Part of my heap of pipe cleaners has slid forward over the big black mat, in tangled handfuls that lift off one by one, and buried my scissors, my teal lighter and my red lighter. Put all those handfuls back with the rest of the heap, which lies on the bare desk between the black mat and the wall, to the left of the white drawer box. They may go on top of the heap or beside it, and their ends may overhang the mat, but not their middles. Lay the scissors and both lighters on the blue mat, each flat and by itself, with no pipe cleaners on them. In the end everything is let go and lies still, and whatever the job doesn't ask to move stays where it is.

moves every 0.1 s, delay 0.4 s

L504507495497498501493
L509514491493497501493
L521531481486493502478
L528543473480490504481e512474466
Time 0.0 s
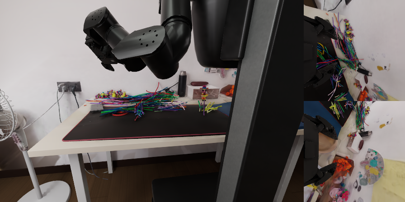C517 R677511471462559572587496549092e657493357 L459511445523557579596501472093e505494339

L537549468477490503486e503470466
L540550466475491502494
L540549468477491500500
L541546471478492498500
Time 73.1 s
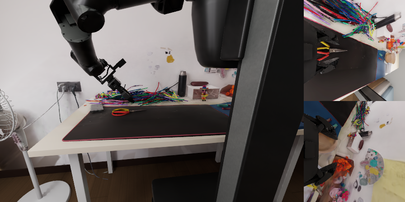C517 R677511471462559572587496549092e657493357 L474552437566573516523500403056e453462357

L499516500
L498524500
L499526501
L500525500
L500521501
L500517501
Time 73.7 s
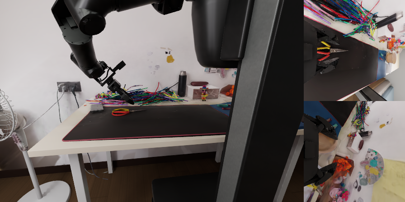C517 R677511471462559572587496549092e657493357 L473556437567573515522500403056e454464359

L500515501
L501509500500499500460
L501503500500499500460
L500501500500499500460
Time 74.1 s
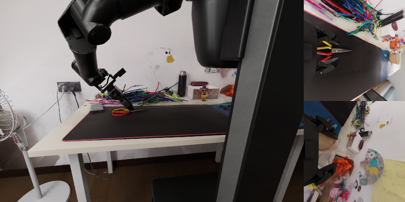C517 R677511471462559572587496549092e657493357 L473565437567573516523500403056e456470363

L500501500499500500470
L500501500499500500476
L499501500500499500476
L500501499500499500476
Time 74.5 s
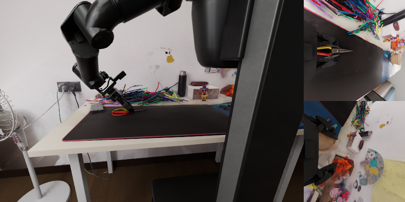C517 R677511471462559572587496549092e657493357 L473567437567573516523500403025e457473364

L500490499
L500478499
L499471501
L499471501
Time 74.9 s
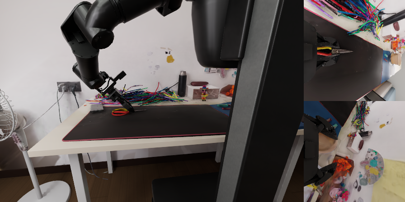C517 R677511471462559572587496549092e657493357 L473568437567573516524500403025e456471363

L500482500e499492492
L500493501e502500496
hold
hold
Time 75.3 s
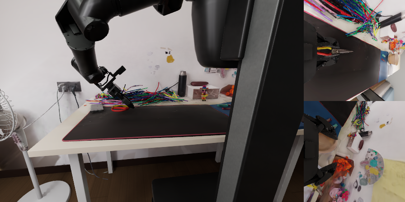C517 R677511471462559572587496549092e657493357 L473559437567573516524499403025e454467360

hold
hold
L510499499500502500490
L519499497500504500490
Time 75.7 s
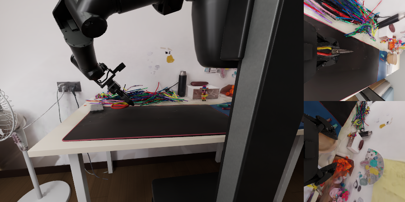C517 R677511471462559572587496549092e657493357 L473557437566573516524499403025e454465358

L540499492500508500490
L555500489500510500490
L567499487501512499490
L570500485500512499490e506507494
L571499485500513499490e507510497
L572498487500513498490
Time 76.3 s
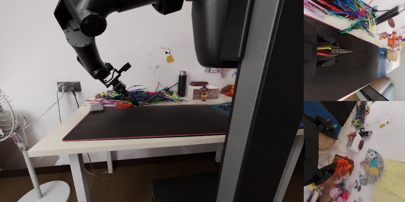C517 R677511471462559572587496549092e657493357 L486557435567574510515500401025e455465357

L571497489501512498490
L571498487501512499490
L571498487500513499490
L572497487500513498490
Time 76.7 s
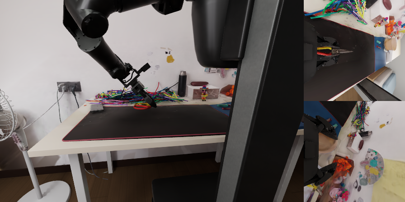C517 R677511471462559572587496549092e657493357 L513558429567574498498499400025e457468356

L573496488500512498490e527539511
L573496487500512498490e533541511
L574495488501512497490
L573496488501513498490
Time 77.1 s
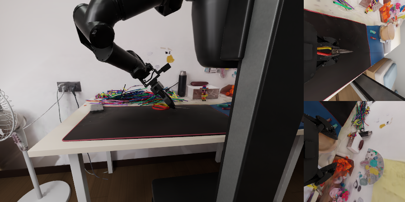C517 R677511471462559572587496549092e657493357 L536558424566574488483499401025e460475359

L573497487500513498490
L573497487500512498490
L571498486500512497490
L572497485500513496490
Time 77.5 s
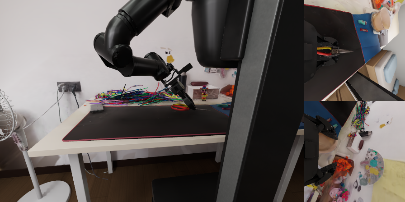C517 R677511471462559572587496549092e657493357 L566558418563574476465499406025e475491366

L570499486500513497490
L570499486500513497490e554516525
L569499486500512497490e554511527
L569498485500512497490
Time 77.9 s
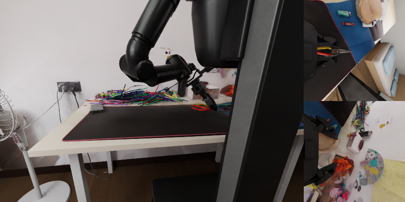C517 R677511471462559572587496549092e657493357 L590558414560573468452501412025e490502374

L566500487501513498490
L564501488501513498490
L544509492501508498490
L526517495501504499490e509492537
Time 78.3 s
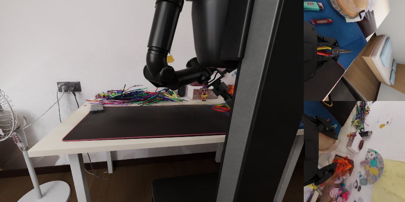C517 R677511471462559572587496549092e657493357 L620558407556570456436503423025e513508385

L507522498e497494529
L498519501
L498510499
L500504499
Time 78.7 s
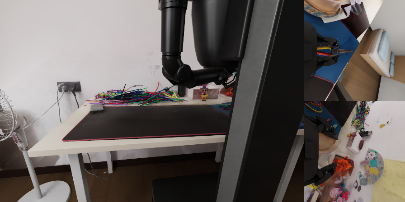C517 R677511471462559572587496549092e657493357 L639559404553569451429505430025e528507394

hold
hold
hold
hold
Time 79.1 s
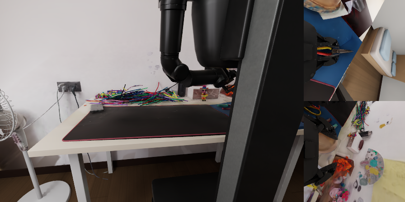C517 R677511471462559572587496549092e657493357 L639565404552570451427505431025e527505401

L500500499499500500520
L500500500500500500520
L500500501500500500518
L500500500500500500508
hold
